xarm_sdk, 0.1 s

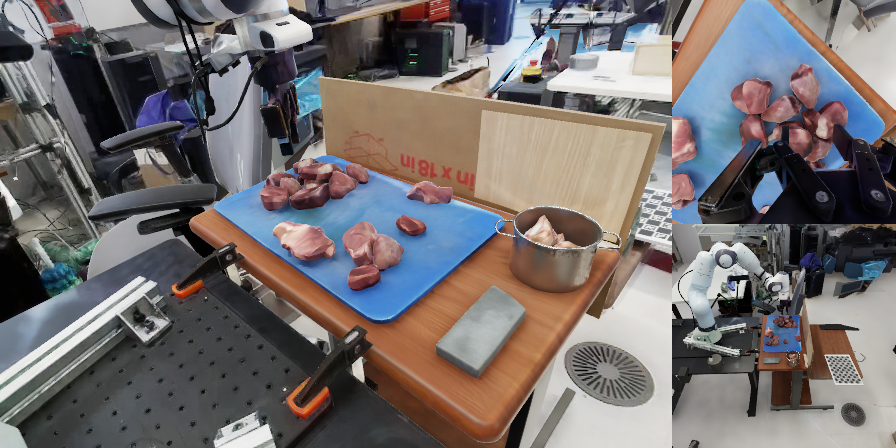R 554 243 95, 3 -1 -100, 75 66 2, 52. Camera 169 -349 358, 52 66 -54, 73 -67 -11
arm.set_servo_cartesian([554.1, 243.4, 95.4, 179.0, 1.6, 131.6])
arm.set_gripper_position(505)

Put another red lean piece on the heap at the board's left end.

arm.set_servo_cartesian([565.0, 200.0, 99.6, 178.2, 2.3, 136.4])
arm.set_gripper_position(507)
